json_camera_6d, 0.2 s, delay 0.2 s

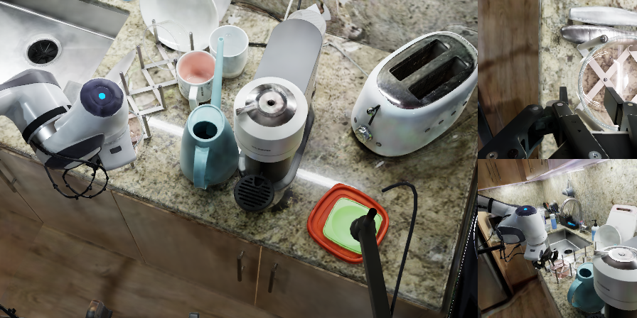R -290 -25 1300, -19 22 96, 37 -89 28, 42. Camera 1256, 0 -45 -89
{"arm": {"position": [-0.290, -0.025, 1.300], "rotation": [-0.908, -0.408, -0.091, 0.371, -0.886, 0.277], "gripper": 0.042}}

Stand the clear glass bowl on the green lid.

{"arm": {"position": [-0.290, -0.015, 1.323], "rotation": [-0.914, -0.394, -0.098, 0.354, -0.892, 0.281], "gripper": 0.042}}
